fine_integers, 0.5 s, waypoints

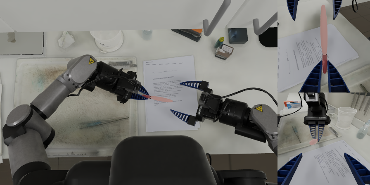R 287 -148 120, 35 86 -37, 93 -37 1, 102. L 306 -24 70, -30 -78 -55, -93 36 1, 12. Camera 129 4 1120, 18 0 -98, -2 -100 0
28695,-14784,12019,-18068,-12314,-12308,10185,30625,-2374,7024,12702,-18385,6769,1175

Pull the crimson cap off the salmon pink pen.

28564,-7511,11338,-16744,-11428,-13134,10215,30638,-2429,7045,12724,-18473,6741,0
